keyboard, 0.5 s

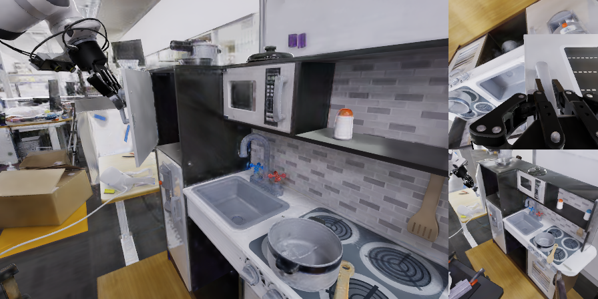R -293 57 630, 44 90 3, -7 0 100, 18. Camera 323, -1 30 95, 100 2 0

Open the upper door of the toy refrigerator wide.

> a84 w22 i1 e21 j2 x17
